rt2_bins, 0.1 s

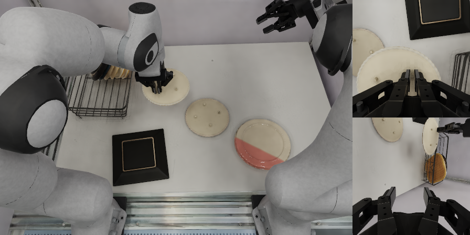R 594 -285 286, -1 79 -61, 0 61 79, 48. L 403 103 182, -7 -2 -100, 0 100 -2, 8. Camera -154 5 973, 48 3 -87, -1 -100 -4

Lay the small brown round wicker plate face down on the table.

0 128 128 128 128 128 128 110 146 118 118 127 126 121 255
